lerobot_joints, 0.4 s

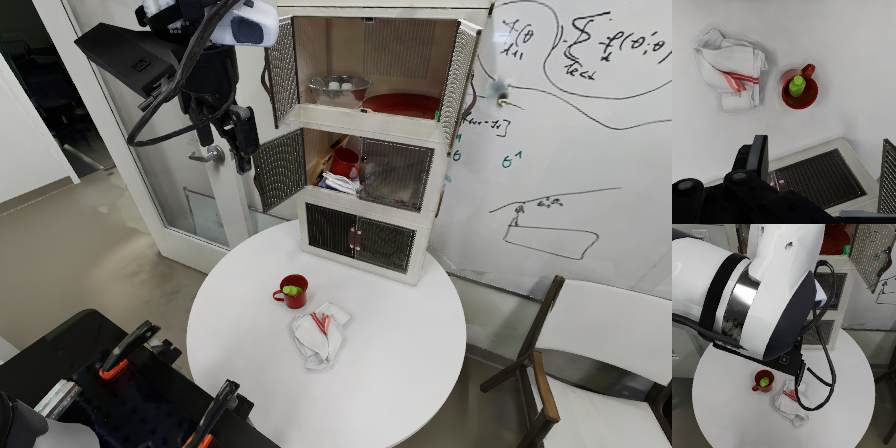R joints -2 -33 -5 -152 10 124 -1, 389 -9 626, 11 16 -98, 17 97 18, 87. Camera 117 -355 821, 68 38 -62, 49 -87 0
{"j1.pos": -1.5, "j2.pos": -33.2, "j3.pos": -5.3, "j4.pos": -151.7, "j5.pos": 9.8, "j6.pos": 124.4, "j7.pos": -0.7, "grip.pos": 100}

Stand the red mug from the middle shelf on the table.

{"j1.pos": 2.9, "j2.pos": -9.4, "j3.pos": -6.7, "j4.pos": -142.8, "j5.pos": 5.9, "j6.pos": 143.9, "j7.pos": -22.3, "grip.pos": 100}
